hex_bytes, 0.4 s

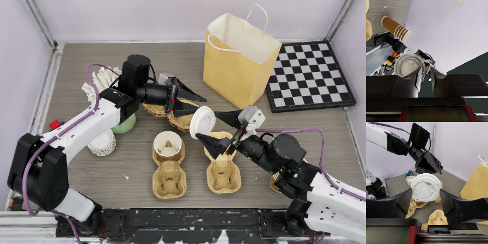R 63 678 374, -80 -13 59, 59 0 81, 77. L 41 662 427, 97 24 1, 18 -78 59, 26. Camera 951, -1 87 49, 100 1 0

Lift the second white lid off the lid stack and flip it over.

82780E7798037F280121B8FB7C369588681A902B2A
